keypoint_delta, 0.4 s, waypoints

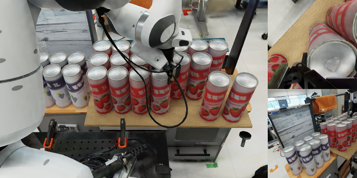R 81 657 641, -1 100 -1, -70 0 72, 79. Camera 908, -3 75 67, 100 4 0

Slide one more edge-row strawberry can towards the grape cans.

R498502503489501504506500493
